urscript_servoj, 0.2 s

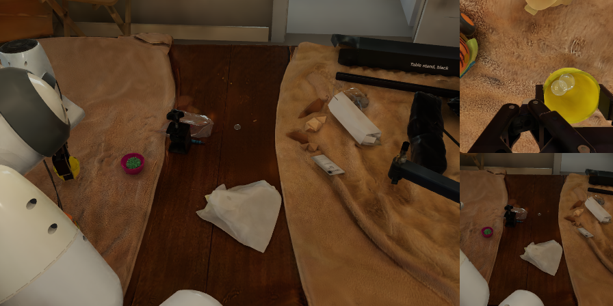R joints 38 40 -33 -99 27 133 84, 665 100 79, 3 -1 -100, 100 0 3, 59. Camera -206 -37 892, 68 -21 -70, -31 -95 -2
servoj([0.6584, 0.6984, -0.5761, -1.7365, 0.4646, 2.3157, 1.4599])
rq_move(86)

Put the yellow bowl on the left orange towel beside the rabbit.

servoj([0.6261, 0.7837, -0.5409, -1.6357, 0.4854, 2.2783, 1.4747])
rq_move(200)
